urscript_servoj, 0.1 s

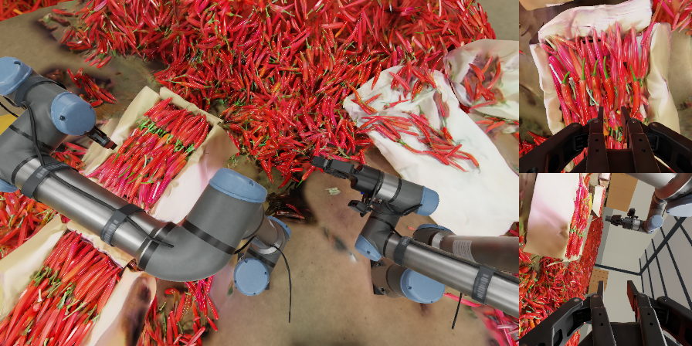R joints -33 -82 -140 42 102 -105, 332 95 432, 35 94 0, -22 8 97, 34. L joints -27 -105 -66 -100 90 277, 394 743 386, 0 -1 -100, 58 81 -1, 25. Camera 90 238 1050, 31 3 -95, 4 -100 -2
servoj([-0.5675, -1.4358, -2.4452, 0.7339, 1.7817, -1.8245]) # right
rq_move(156) # right
servoj([-0.4793, -1.8304, -1.1436, -1.7495, 1.5747, 4.8387]) # left
rq_move(183) # left

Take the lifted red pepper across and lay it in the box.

rq_move(157) # right
servoj([-0.4765, -1.7976, -1.1072, -1.8151, 1.5751, 4.8415]) # left
rq_move(184) # left
